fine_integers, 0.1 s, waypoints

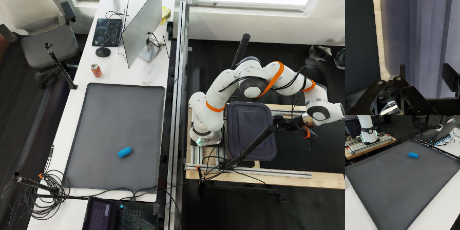R -457 21 250, 55 -1 -84, 84 0 55, 55. Camera 162 598 1485, 2 -45 -89, -100 -7 1
-45670,2097,24962,18921,18857,5562,5517

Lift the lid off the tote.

-44553,2024,24005,18937,18936,5620,5621
